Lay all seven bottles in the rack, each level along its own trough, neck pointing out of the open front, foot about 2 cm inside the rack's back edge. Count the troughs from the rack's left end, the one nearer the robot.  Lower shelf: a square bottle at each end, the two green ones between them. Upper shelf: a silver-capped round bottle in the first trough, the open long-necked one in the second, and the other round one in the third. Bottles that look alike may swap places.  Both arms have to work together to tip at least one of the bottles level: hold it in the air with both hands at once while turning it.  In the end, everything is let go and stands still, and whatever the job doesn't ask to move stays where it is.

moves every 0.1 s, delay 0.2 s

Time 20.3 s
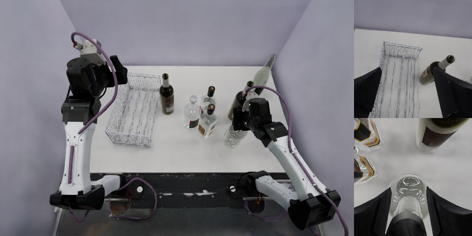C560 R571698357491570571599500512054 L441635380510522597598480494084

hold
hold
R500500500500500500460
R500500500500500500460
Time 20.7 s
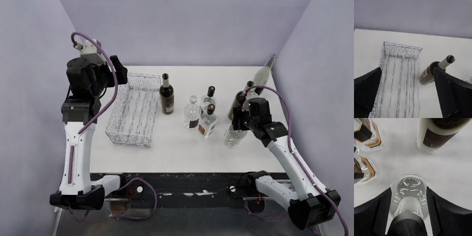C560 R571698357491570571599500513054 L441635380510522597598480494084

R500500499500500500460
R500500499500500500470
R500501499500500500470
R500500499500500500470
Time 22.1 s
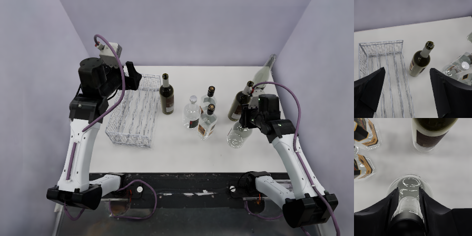C560 R578693357488571569599502514031 L458639379536525590593486467071

R531452512514491497490 L536513493499520505495
R531451513515491497490 L535513493499520505500
R532458515517493496490 L540515492499523506500
R533467517518495495490 L544517492499525506500
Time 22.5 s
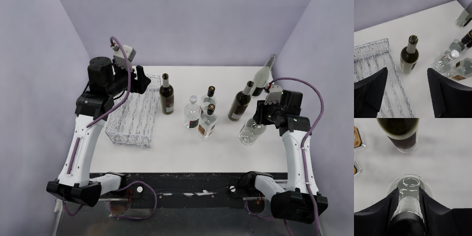C560 R591688358489571570599502513031 L469642378550528582586490450065

R521471515517494494490 L534513493499520505500
R509483516517494494490 L535511491500521505500
R501495516516495494490 L536509489501522505500
R497494515515495496490 L530504490502519503500
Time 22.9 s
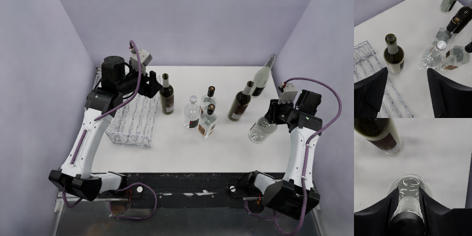C560 R603687359492568573599501510031 L480648376564534569575492434064

R497491512515496496490 L535505488502521503500
R498483514516496495490 L536503488503522503500
R499477516518496494490 L531500489503519502500
R499479513513496496490 L536503488503522502500
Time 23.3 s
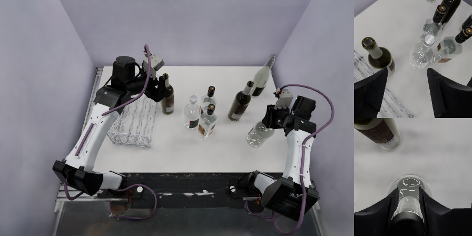C560 R602696358491570571599502511031 L490653374573538557563494423064

R499485509508498497490 L536505487502522502500
R498486507507498498490 L531500489503519501500
R498492503503499499490 L536503486503522501500
R498499500500499500490 L536505485503523501500
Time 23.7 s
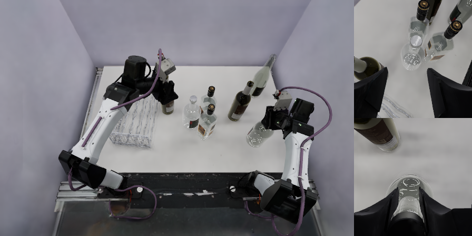C560 R603697358491568573599501511031 L500658372581540542548496412064

R498500499499500500490 L531502487503520501500
R498500499499500500525 L535505485502522501500
R498500499499500500525 L535507484502522501500
R498500499499500500524 L531504485502520500500
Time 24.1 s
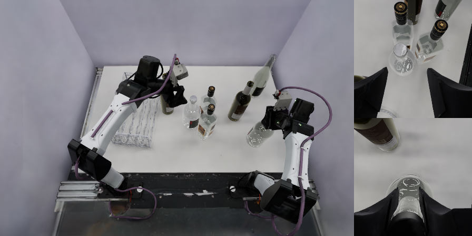C560 R603697358491568573599501511031 L510662369586543527532497405064

R498493494 L533508482502522500500
R499487489 L534510482502522500500
R499485488 L530505484502520499500
R500475483 L530506483501520499500
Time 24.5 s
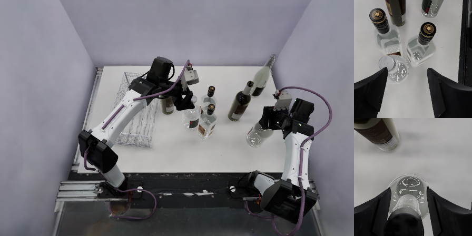C560 R602698358492569572599501511055 L520667366588545512515498401064

R501468479 L527506483501519499500
R500464475 L519500486501515498500
R498466474501497500500 L512497487501511498500
R495472475500496500500 L504493489500507497500
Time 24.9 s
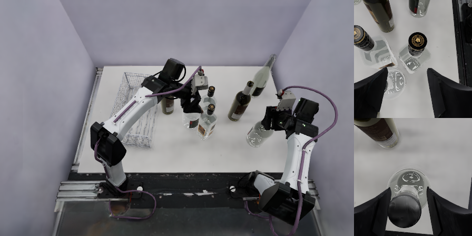C560 R604692354493569572600501509055 L529672364589546498499499400064

R493482480499495501500 L502490492500505497500
R493485482498495501500 L502490493500504497500
R493486485499495501500 L502490493500504497500
R494485486499496501500 L501491494500503498500
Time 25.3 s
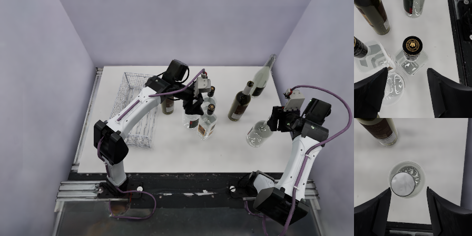C560 R605684349494568573600500508055 L531673362588546495494499400064

R494486488500497501500 L501492495500502498500
R494487488500497501500 L500495496
R495488489500497501500 L500498498
R495487489500497501500
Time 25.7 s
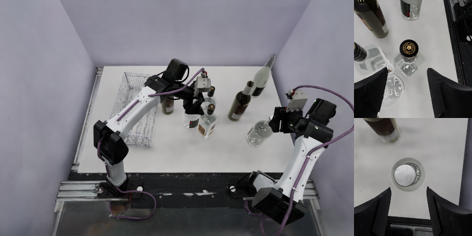C560 R605681346493569572600500509055 L531671361589545492492499400064

R495487490500497501500
R494490492500496501500
R494494494500497501500
R494496496500497501500
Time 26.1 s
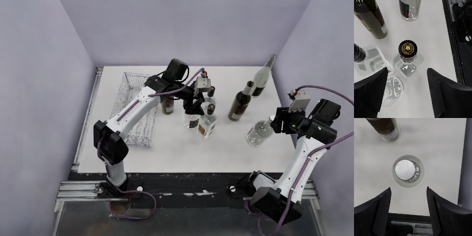C560 R605679344494569573600500509055 L531671361589544492491499400064

R494496496500497501500
R495496497500497501500
R495496496500497501500
R496496497
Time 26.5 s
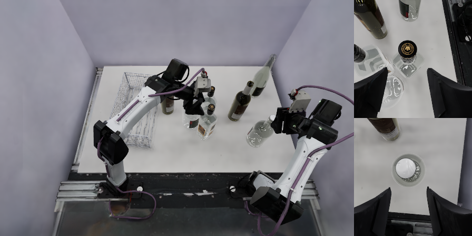C560 R605679344493569572600500510055 L531671361589544492491499400064

R497497498
R498498499
hold
hold
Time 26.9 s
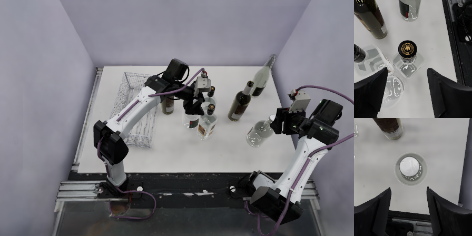C560 R604678343491569572599501512055 L531671361589544492491499400064

hold
hold
hold
hold
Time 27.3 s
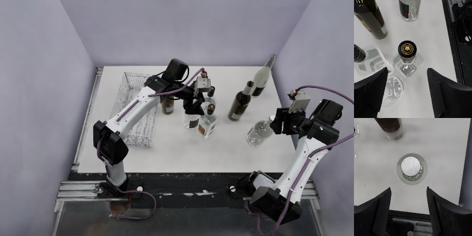C560 R603677343490569572599501512055 L531671361589544492491499400064

hold
L507507500
L513513499500497500500
L522521499500496500500
L528529501500494501500
L530528505501494500500
L530526508502493500500
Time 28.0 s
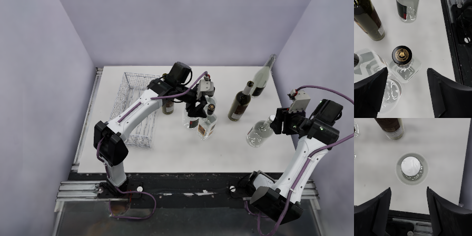C560 R603677343490569572599501512055 L535674358589544491491499400064

L523523511501494500500
L520525513500495501494
L519527513499495501494
L518529511499496502500
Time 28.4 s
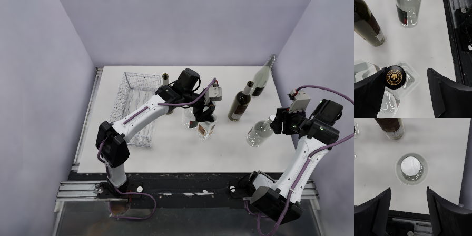C560 R603677343490569572599501512055 L542676356590543495494501400064

L516527509498497502500
L514525508499498502490
L512524509499497502490
L512523509499498502493
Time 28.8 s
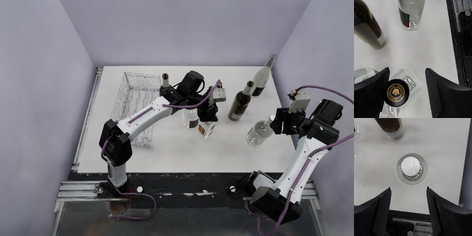C560 R603677343490569572599501512055 L546679357590543497496501400057

L513523508499498502500
L513523508499498502500
L511521508
L509517508
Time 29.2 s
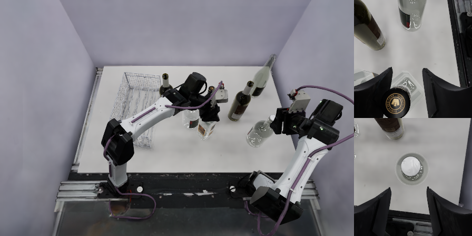C560 R603677343490569572599501512055 L548681357590544497496501400049

L507514508
L506515508
L505515508
L505515508
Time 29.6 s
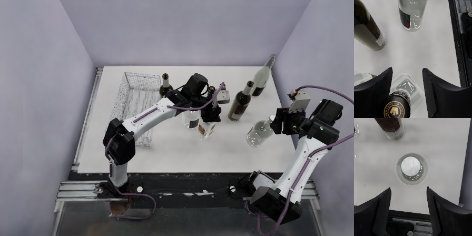C560 R603677343490569572599501512055 L550682357590544497496501400049

L504514507
L503510504
L501506502
L500502501
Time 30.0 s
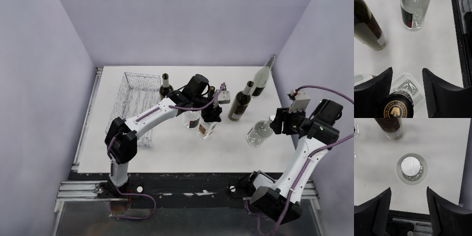C560 R603677343490569572599501512055 L551685359590544498498501400049

hold
hold
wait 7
L499501499499500500460
L499501499499500500460
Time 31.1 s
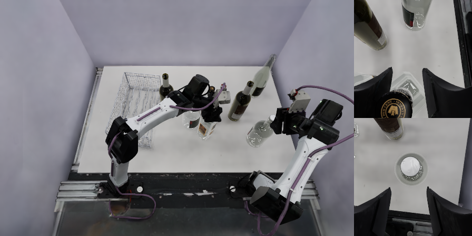C560 R603677343490569572599501512055 L551686359590545499498501400049

L499502499499500500463
L499502498499500501474
L499502498499500501474
L499502499499500501474
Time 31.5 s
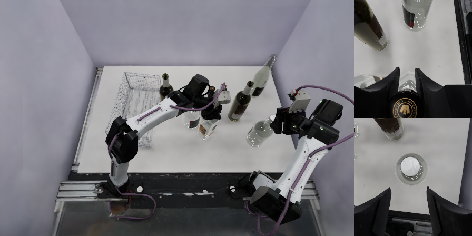C560 R603677343490569572599501512055 L551686359590544499498501400026

L501491499501501498490
L503480500504501494490
L502470501505499496490
L501461501506496497490
L500457490507492504490
L501453479509488510490
L500451470512488513490
L498450468516488514490
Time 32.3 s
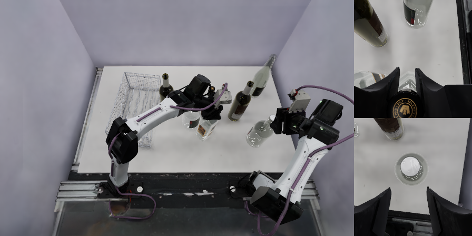C560 R603677343490569572599501512055 L551686358587550502502501400026

L492457479518488515490
L485465491520487516490
L481473501521487517490
L479482506521487518490
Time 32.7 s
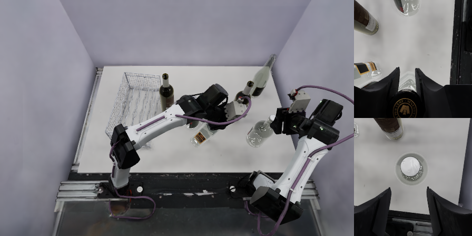C560 R603677343491569572599501512055 L552682344574566510505510401026

L478489509522488520490
L478491509523490520490
L479491508523491520490
L478492509523492520490
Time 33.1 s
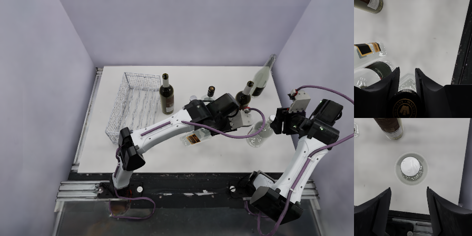C560 R604677343491569572599501512055 L548685341556579525510523403026

L477492512524492521490
L475493514524491521490
L474494515525491522490
L473495515525492523490
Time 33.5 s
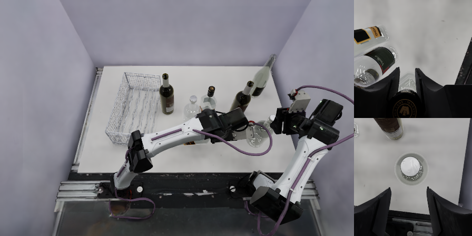C560 R604677343491569572599501512055 L545692339537586536506537407026

L474496515526493524490
L475496516527494525490
L478497517528495526490
L477497517528496527490
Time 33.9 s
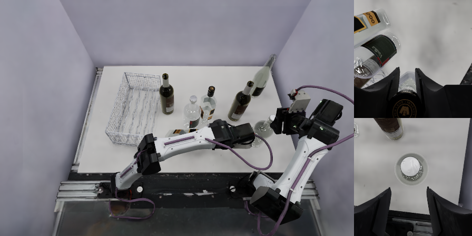C560 R604677343491569572599501512055 L542702338517586548501548413026

L479497517527497526490
L479493517525499525490
L480487517524500522490
L481477517522501519490
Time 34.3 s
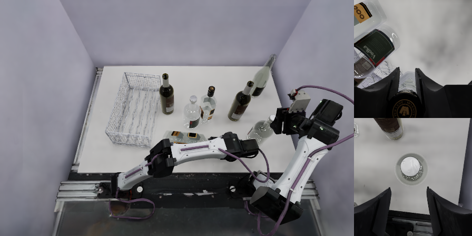C560 R604677343491569572599501512055 L541714338499581558494558419026

L482472516520503517490
L483469516518504517490
L483468515517504517490
L483469515517504517490
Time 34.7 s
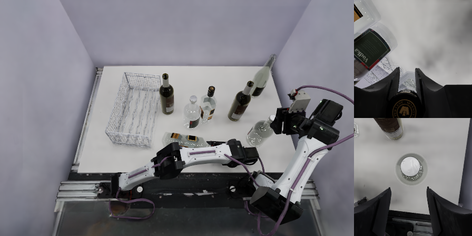C560 R604677343491569572599501512055 L540721338491577563490562422026

L483469514516504517490
L484468514516505517490
L484467514516505517490
L485465514515506516490
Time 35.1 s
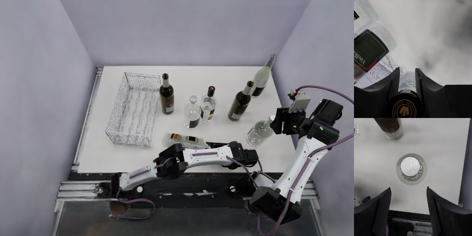C560 R604677343491569572599501512055 L540725339487575565488564424026

L485462514515506516490
L485459514514506515490
L485459514514506515490
L485459514514506515490
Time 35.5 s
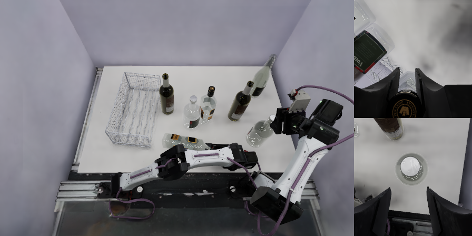C560 R604677343491569572599501512055 L540727339486574566487565425026

L484459514514506515490
L484461513514505514490
L483467512512505514490
L484471511510504513490
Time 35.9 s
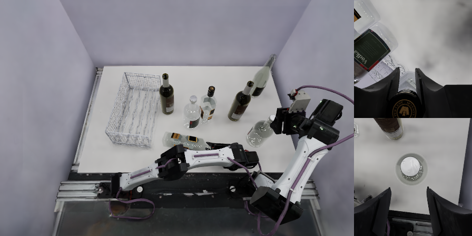C560 R604677343491569572599501512055 L540724339486572568486566427026

L487476510509503510490
L490479508508501507490
L493483506506501504490
L496487504504500502490
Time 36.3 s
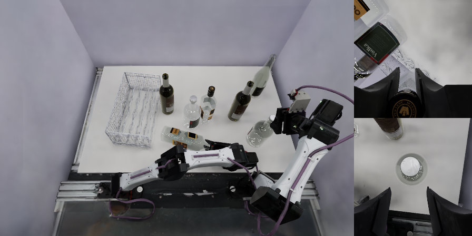C560 R604677343491569572599501512055 L538721341482567572477569431026

L497493502
L499496501
L500498500
hold
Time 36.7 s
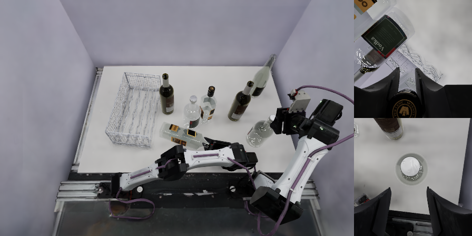C560 R604677343491569572599501512055 L536717342480563575473570434026

hold
L502507500500499495490
L502516500501499493490
L498528501501500492490
L496538502501500492490
L493539503501500492490
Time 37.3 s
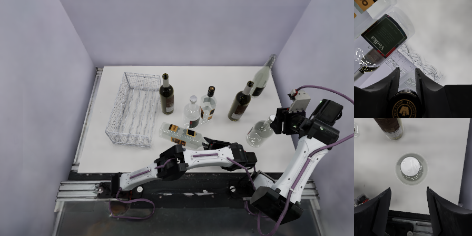C560 R604677343491569572599501512055 L535718342480562576474571435026

L493536505501500492490
L491527506501500492490
L489519507501500493490
L486512510501499494490
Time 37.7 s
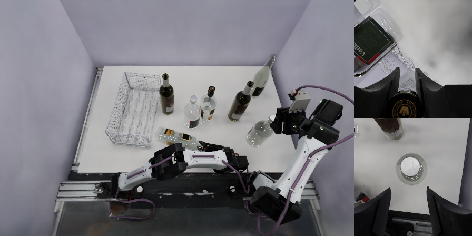C560 R604677343491569572599501512055 L530727341482563576475572435026

L484508513501499495490
L489508512501499497490
L490509513501498498490
L492510513500497498490
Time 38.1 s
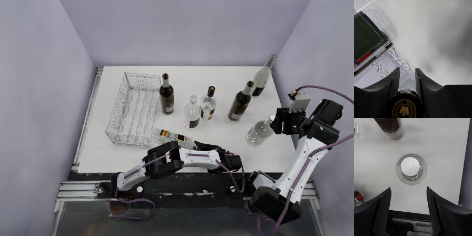C560 R604677343491569572599501512055 L525729343484563576479573435026

L489511513500497499490
L490510511
L491510507499498501490
L493512503499499502490
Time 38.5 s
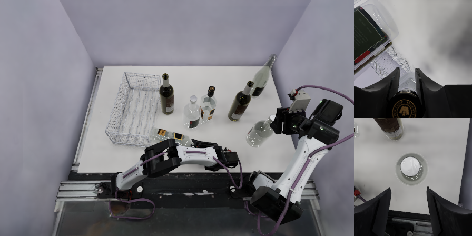C560 R604677343491569572599501512055 L522729345483563576482574435026

L492514500499500504490
L490515499498500505490
L489516498498500506490
L491515498498500505490
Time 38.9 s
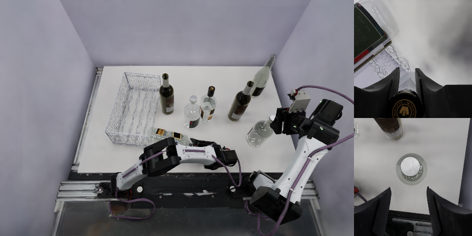C560 R604677343491569572599501512055 L521729346482563576482574435026

L492514499498500505490
L492514499498500505490
L492514499498500505490
L492514499498500505490
L492514499498500504490
L493513499498500504490
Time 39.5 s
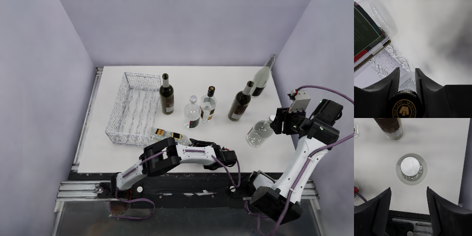C560 R604677343491569572599501512055 L520730346481563576481573435026

L496511500498500503490
L500508500
L500507501
L500507500
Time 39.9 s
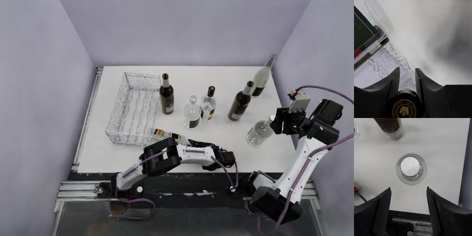C560 R604677343491569572599501512055 L518731345480563575479572434026

L501507500
L501505500
L501503500
hold
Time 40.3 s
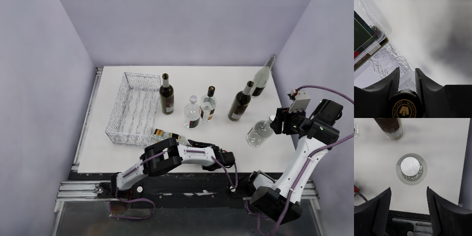C560 R604677343491569572599501512055 L518732345479562575478572434026

hold
hold
hold
hold
